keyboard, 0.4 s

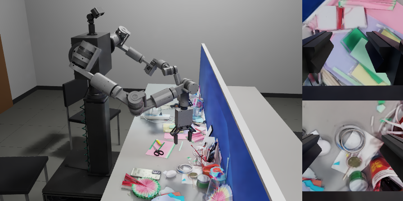R 179 757 1388, 0 100 1, 93 -1 36, 74. L 275 797 1903, 28 88 -38, -82 1 -58, 43. Camera 917, 0 34 94, 100 0 0

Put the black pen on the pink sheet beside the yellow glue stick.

L> d47 f16 w54 k2 q3 z4
